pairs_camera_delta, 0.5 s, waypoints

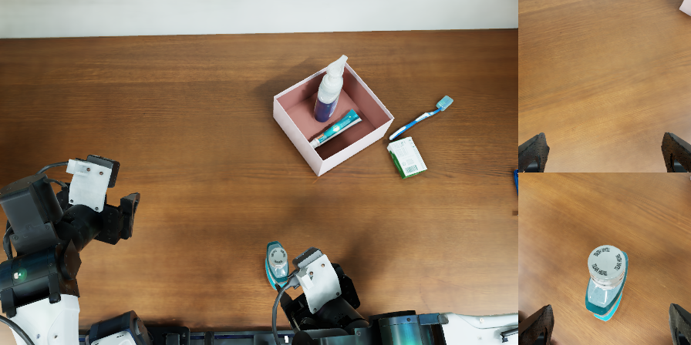R 65 175 710, -44 -34 83, 82 -53 22, 70. L -244 37 736, 20 -38 90, 97 23 -11, 69. Camera 920, -1 -37 -93

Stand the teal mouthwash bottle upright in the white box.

R: position x=-6 y=-1 z=+4 rotation rx=-0.3 ry=-0.2 rz=-1.1 grip=-1 | L: position x=-17 y=+6 z=-29 rotation rx=+2.2 ry=+1.0 rz=+2.9 grip=+1
